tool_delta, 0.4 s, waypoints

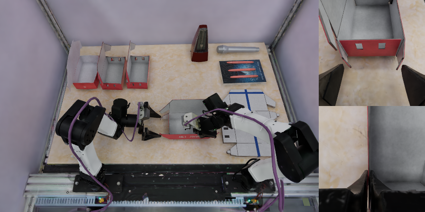R 148 920 361, -53 85 -1, 0 1 100, 2. L -38 915 410, 98 19 2, 2 0 -100, 90. Camera 969, -3 87 49, 100 4 0

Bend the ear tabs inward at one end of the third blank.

R500500500500500500498 L497501505499499499499
